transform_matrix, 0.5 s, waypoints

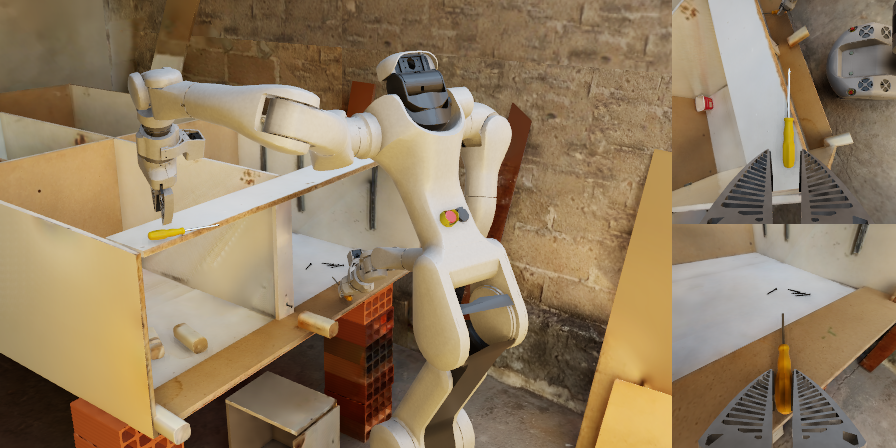R 550 -187 51, 75 -21 -63, -27 -96 0, 24. L 244 501 552, 44 -11 -89, -90 -4 -44, 37. Base. Camera -1197 946 1057, 80 -50 -34, -53 -85 0
right matrix: 0.607 -0.269 0.748 0.550 -0.171 -0.963 -0.208 -0.187 0.776 -0.002 -0.631 0.051; gripper: 0.024
left matrix: -0.013 -0.899 0.437 0.244 -0.993 -0.039 -0.110 0.501 0.116 -0.436 -0.893 0.552; gripper: 0.037
base: 0.000 0.000 0.000

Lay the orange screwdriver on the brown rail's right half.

right matrix: 0.607 -0.269 0.748 0.550 -0.171 -0.963 -0.208 -0.192 0.776 -0.002 -0.631 0.042; gripper: 0.000
left matrix: -0.013 -0.897 0.442 0.245 -0.993 -0.041 -0.113 0.502 0.119 -0.440 -0.890 0.552; gripper: 0.038
